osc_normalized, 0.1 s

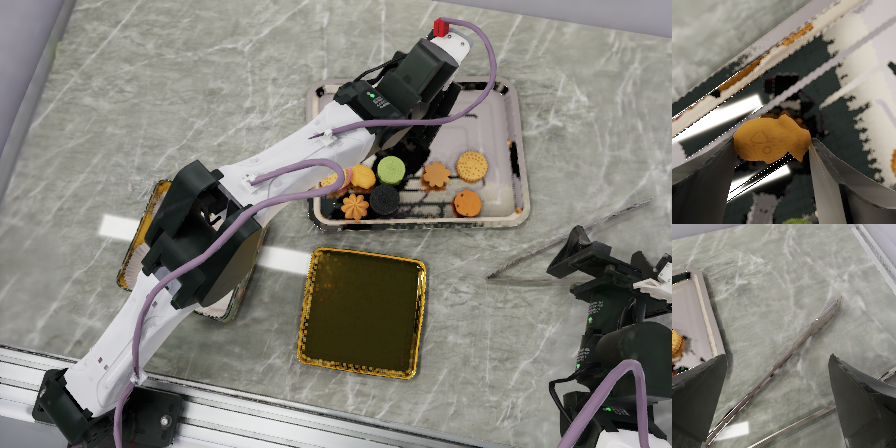R 340 -322 118, 97 -18 -18, -20 -98 -9, 83. L 531 -43 22, 62 -26 -74, -38 -92 0, 58. Camera 146 4 767, 23 5 -97, 20 -98 -1

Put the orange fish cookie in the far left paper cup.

[0.000, 0.000, 0.000, 0.000, 0.000, 0.000, -1.00, -0.031, 0.031, 0.038, 0.005, 0.027, 0.030, -0.06]
